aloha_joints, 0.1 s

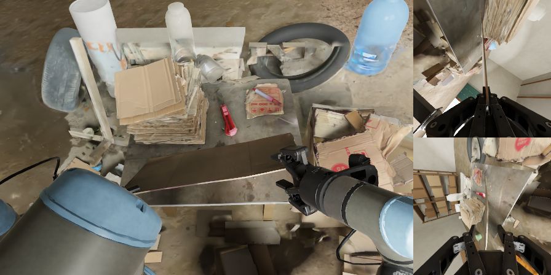R joints -30 -64 -149 -3 71 114, 390 -61 265, 66 49 -57, -55 -20 -81, 58. L joints -22 -77 -138 -126 37 40, 361 275 206, 55 -81 -20, 56 19 81, 4. Camera 0 6 864, 62 13 -77, 8 -99 -10
[-0.378, -1.339, -2.415, -2.203, 0.651, 0.697, 0.04, -0.520, -1.115, -2.601, -0.051, 1.244, 1.986, 0.67]

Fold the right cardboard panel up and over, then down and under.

[-0.378, -1.339, -2.415, -2.203, 0.651, 0.697, 0.00, -0.455, -1.029, -2.604, -0.149, 1.192, 2.027, 1.00]
